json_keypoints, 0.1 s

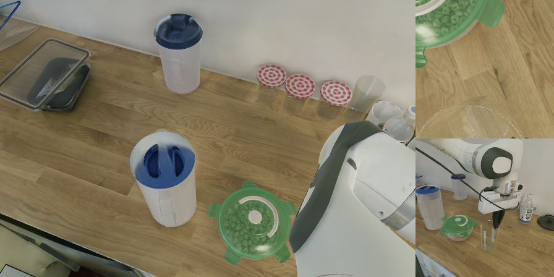R 438 -198 142, -9 3 -100, 90 -43 -10, 5. Camera 144 13 806, 51 19 -84, 35 -94 0
{"arm": {"points": [449.1, -202.1, 261.4, 427.1, -192.5, 143.2, 449.8, -203.4, 140.8]}}

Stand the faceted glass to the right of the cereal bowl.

{"arm": {"points": [450.2, -203.7, 243.5, 431.4, -195.3, 124.9, 449.4, -203.8, 123.1]}}
